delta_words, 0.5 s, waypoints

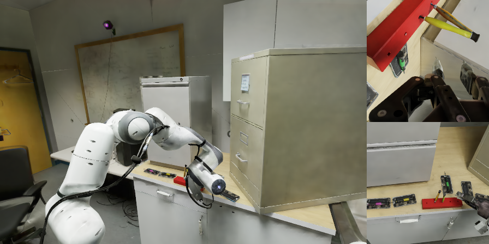R 55 557 1028, -20 29 94, -44 -88 18, 34. Camera 669, -1 23 97, 100 4 0

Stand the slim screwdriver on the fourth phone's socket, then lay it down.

R left 8 down 33 near 28 tipaway 24 ccw 22 tipright 48 close 1
